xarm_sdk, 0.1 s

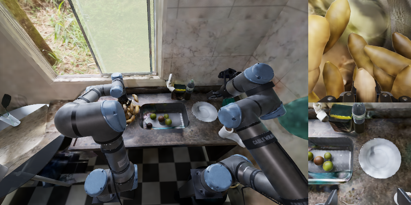R 371 -358 518, 43 1 -90, 2 -100 0, 88. L 538 245 222, -18 -3 -98, 28 -96 -2, 26. Camera -100 15 1060, 64 -2 -77, -3 -100 -1
right.set_servo_cartesian([371.3, -357.9, 518.3, -179.7, -25.6, 0.8])
right.set_gripper_position(850)
left.set_servo_cartesian([538.0, 245.1, 222.3, -178.9, 10.5, 16.6])
left.set_gripper_position(253)

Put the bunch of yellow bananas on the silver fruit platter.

left.set_servo_cartesian([510.4, 333.4, 226.2, -178.9, 14.4, 3.5])
left.set_gripper_position(0)
